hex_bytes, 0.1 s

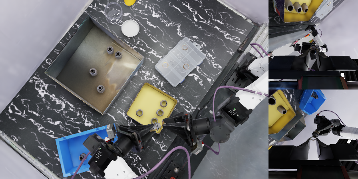R 119 814 -14, -92 37 -16, -16 -71 -69, 26. L 58 812 -30, 62 54 57, -25 -55 80, 25. Camera 1027, 0 99 14, 100 0 0

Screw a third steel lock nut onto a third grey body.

7F780C81F7F97FA80CFFF800800800800800800FFF
